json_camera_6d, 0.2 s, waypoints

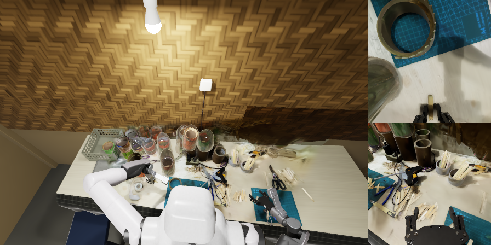R 461 463 1007, -29 -20 94, 94 -23 25, 70. L -236 453 1217, 4 62 78, -41 73 -55, 21. Camera 1240, 0 -64 -77
{"right": {"position": [0.461, 0.463, 1.007], "rotation": [-0.165, -0.953, -0.256, 0.942, -0.229, 0.246], "gripper": 0.070}, "left": {"position": [-0.236, 0.453, 1.217], "rotation": [0.913, 0.292, -0.284, -0.405, 0.727, -0.555], "gripper": 0.021}}

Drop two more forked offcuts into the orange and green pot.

{"right": {"position": [0.461, 0.463, 1.007], "rotation": [-0.165, -0.953, -0.256, 0.942, -0.229, 0.246], "gripper": 0.070}, "left": {"position": [-0.236, 0.454, 1.220], "rotation": [0.912, 0.290, -0.289, -0.406, 0.725, -0.556], "gripper": 0.022}}
